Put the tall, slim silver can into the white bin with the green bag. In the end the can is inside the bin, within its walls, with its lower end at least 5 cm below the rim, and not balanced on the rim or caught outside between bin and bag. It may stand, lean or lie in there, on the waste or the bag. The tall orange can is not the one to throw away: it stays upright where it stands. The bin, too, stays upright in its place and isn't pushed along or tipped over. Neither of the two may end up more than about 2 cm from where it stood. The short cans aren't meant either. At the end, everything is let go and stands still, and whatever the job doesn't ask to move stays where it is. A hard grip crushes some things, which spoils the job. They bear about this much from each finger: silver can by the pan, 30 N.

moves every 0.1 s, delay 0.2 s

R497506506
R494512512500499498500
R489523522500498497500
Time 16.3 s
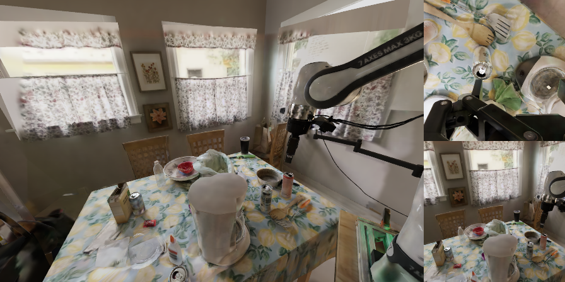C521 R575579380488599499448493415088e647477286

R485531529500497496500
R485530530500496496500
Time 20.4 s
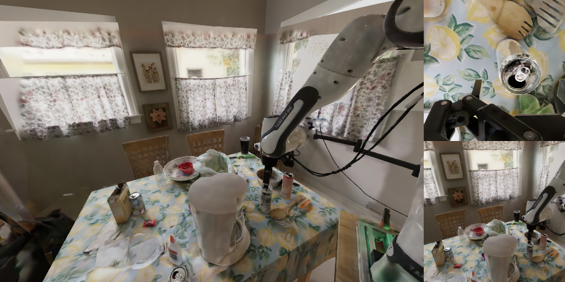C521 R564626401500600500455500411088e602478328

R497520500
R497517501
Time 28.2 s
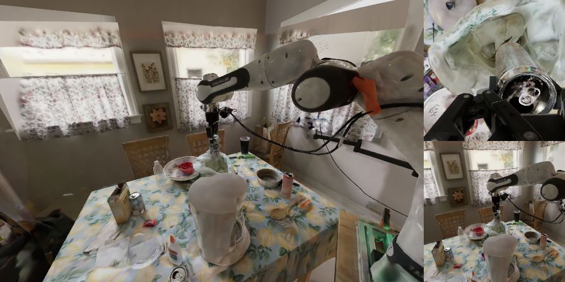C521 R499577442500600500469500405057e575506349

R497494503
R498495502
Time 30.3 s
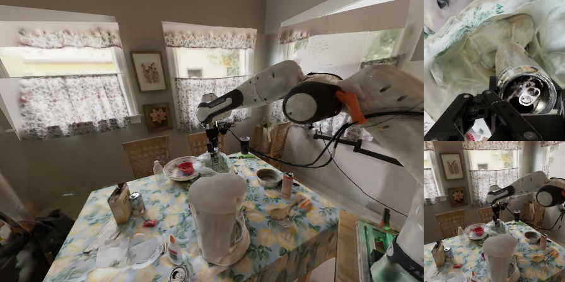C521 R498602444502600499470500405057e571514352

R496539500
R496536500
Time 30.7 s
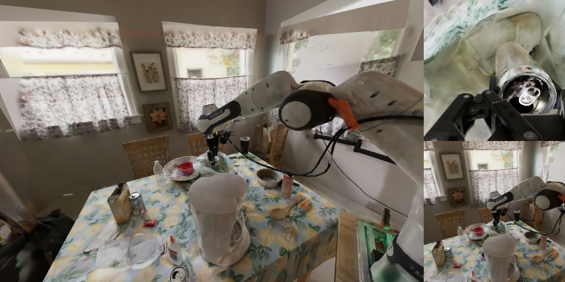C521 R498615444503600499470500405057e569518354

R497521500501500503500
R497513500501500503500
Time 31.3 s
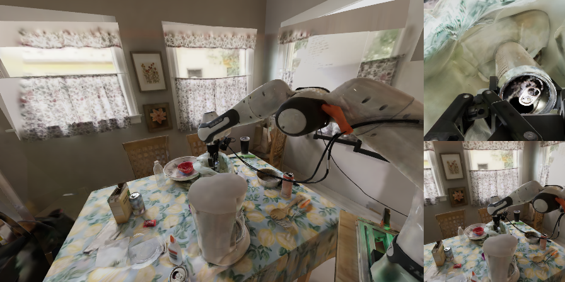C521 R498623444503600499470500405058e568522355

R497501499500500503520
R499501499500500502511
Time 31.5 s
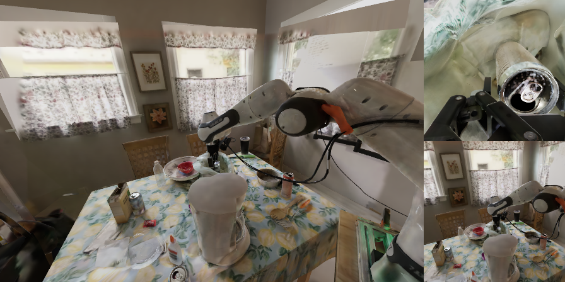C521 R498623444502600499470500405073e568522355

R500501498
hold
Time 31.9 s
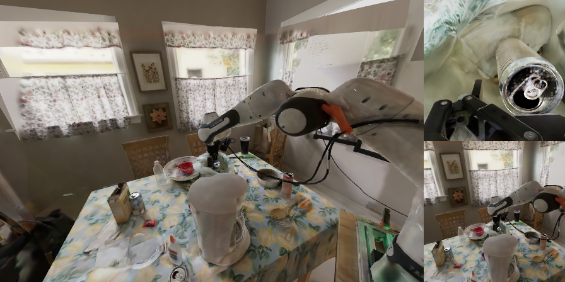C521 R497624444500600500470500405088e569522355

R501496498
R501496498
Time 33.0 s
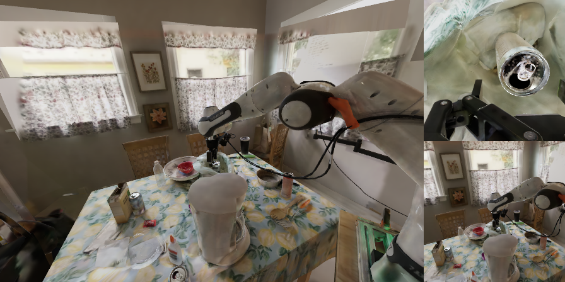C521 R496613444498600500470500405088e570517354

R514439489500500496500
R513464492500500496500
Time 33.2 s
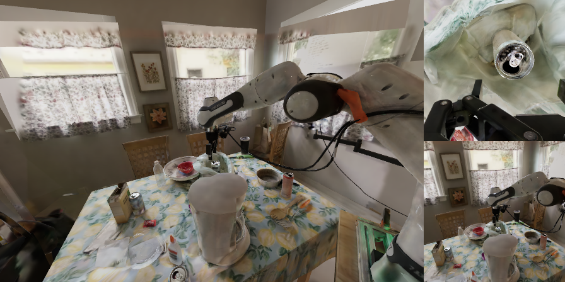C521 R496601443497600500470499405088e572512352

R511484495500500495500
R510499498500500495500
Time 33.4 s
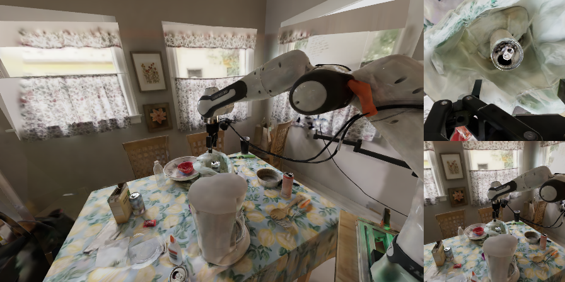C521 R497591442496600500470498404088e575507350

R508506500500500495500
R507506501501500495500
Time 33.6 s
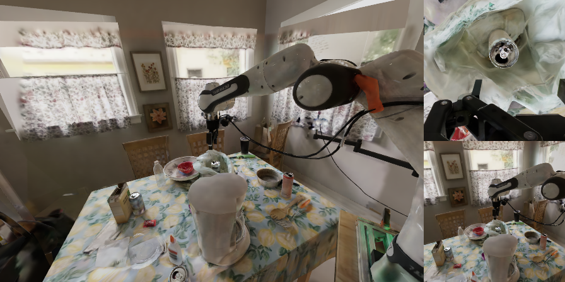C521 R498587441496600499470498404088e576505349

R506504502501500495500
R504502502501500496500
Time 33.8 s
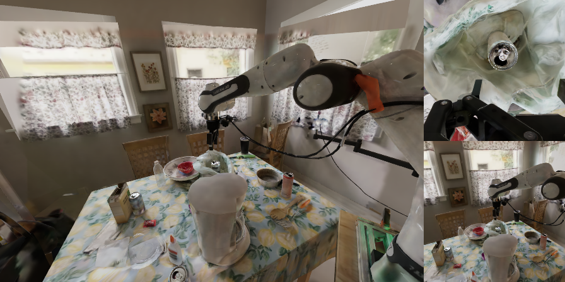C521 R498588441496600499470498405088e576505349

R502501502
R500500503
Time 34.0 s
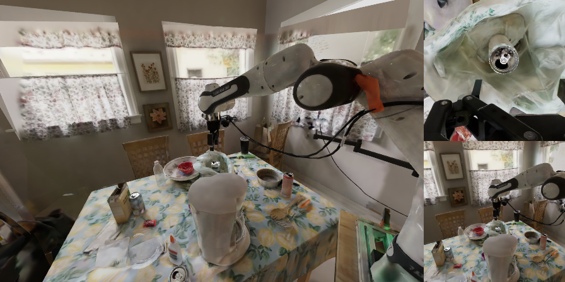C521 R499589440498600499471499404088e575505349

R498500503
R498500503
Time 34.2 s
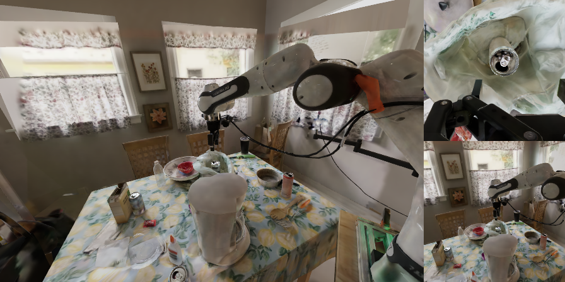C521 R500589440500600499471499404088e575505349

R497500503
R497501503
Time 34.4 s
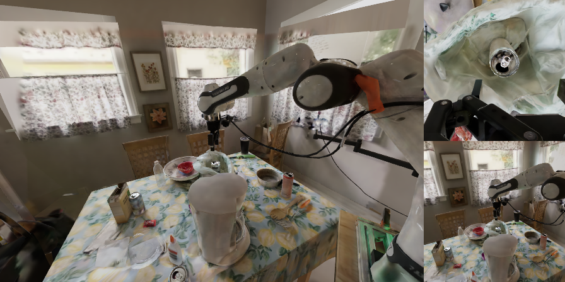C521 R500589440500600499472499404088e575505349

R498501502
R498501501
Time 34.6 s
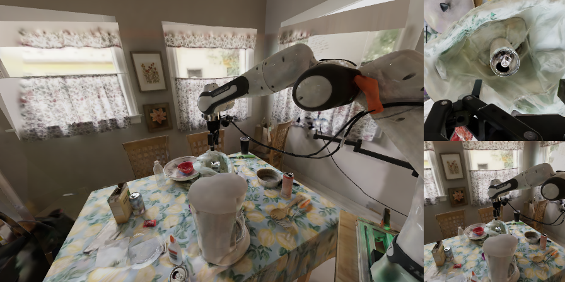C521 R500589441500600499471500404088e575505349

R499500501
hold
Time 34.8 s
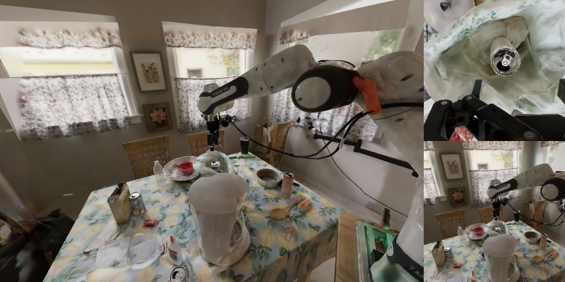C521 R500589441500600500471500404088e575506349

hold
hold
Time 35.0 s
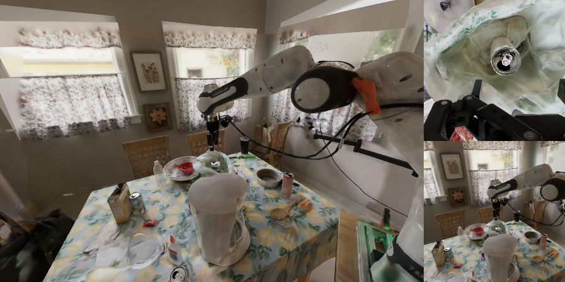C521 R499589441500600500471500404088e574506349

hold
hold
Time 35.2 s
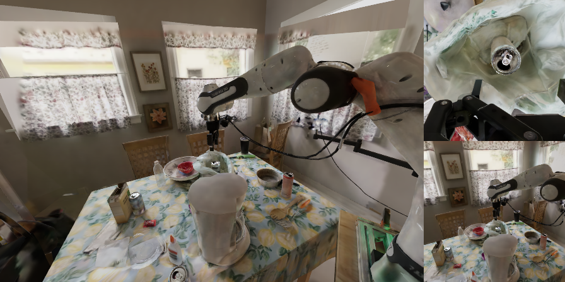C521 R499589441500600500471500404088e574506349

hold
hold
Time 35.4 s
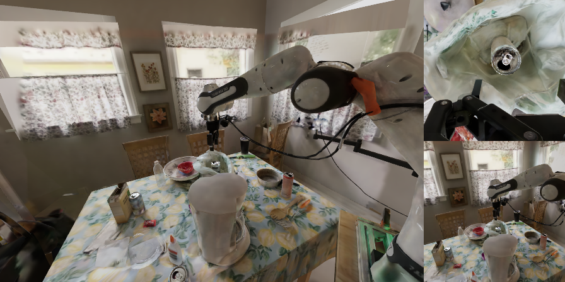C521 R499589441500600500471500404088e574506349

hold
hold
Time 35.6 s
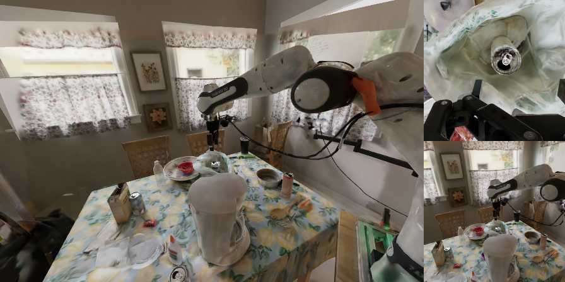C521 R499589441500600500471500404088e574506349

hold
hold
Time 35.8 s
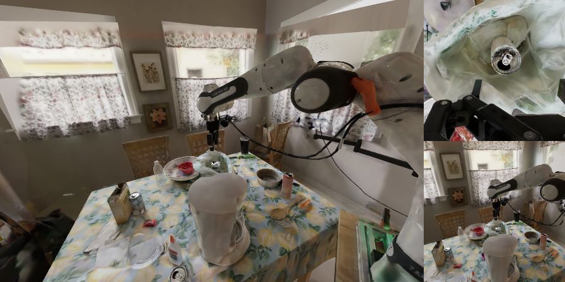C521 R499589441500600500471500404088e574506349

hold
hold
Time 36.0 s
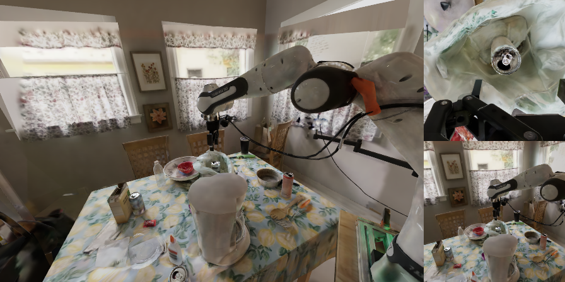C521 R499589441500600500471500404088e574506349

hold
hold
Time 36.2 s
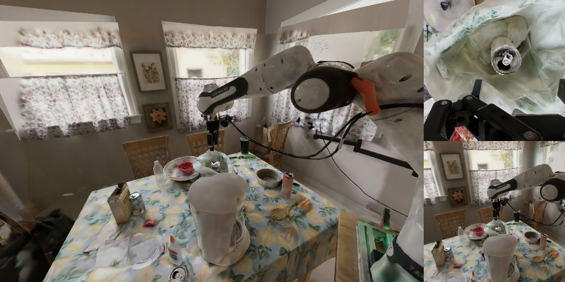C521 R499589441500600500470500404088e574506349

done
